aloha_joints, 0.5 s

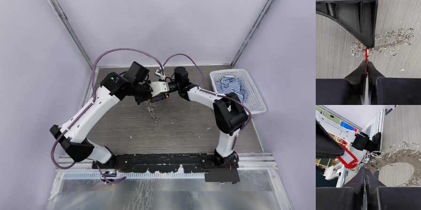R joints 31 110 74 22 -76 41, 279 60 224, -30 95 -5, 56 14 -81, 2. L joints -41 87 99 -69 7 38, 259 81 272, 33 -45 -83, -94 -22 -25, 3. Camera -112 15 856, 49 2 -87, 0 -100 -3
[-0.717, 1.516, 1.731, -1.209, 0.115, 0.661, 0.04, 0.535, 1.921, 1.296, 0.390, -1.330, 0.722, 0.02]

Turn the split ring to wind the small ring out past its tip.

[-0.732, 1.522, 1.734, -1.198, 0.107, 0.677, 0.00, 0.557, 1.931, 1.320, 0.375, -1.309, 0.731, 0.00]
